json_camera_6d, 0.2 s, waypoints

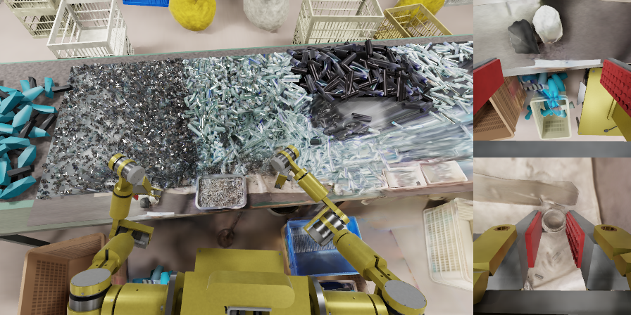R 218 139 1323, -2 46 89, -31 84 -45, 23. L -410 189 1155, -2 50 87, 100 2 1, 83. Camera 1249, 1 -46 -89
{"right": {"position": [0.218, 0.139, 1.323], "rotation": [0.952, 0.279, -0.126, -0.305, 0.841, -0.447], "gripper": 0.023}, "left": {"position": [-0.410, 0.189, 1.155], "rotation": [0.013, -0.868, 0.496, 1.000, 0.020, 0.009], "gripper": 0.083}}

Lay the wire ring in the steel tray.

{"right": {"position": [0.218, 0.137, 1.316], "rotation": [0.953, 0.276, -0.128, -0.304, 0.839, -0.451], "gripper": 0.021}, "left": {"position": [-0.410, 0.189, 1.155], "rotation": [0.013, -0.868, 0.496, 1.000, 0.019, 0.008], "gripper": 0.083}}
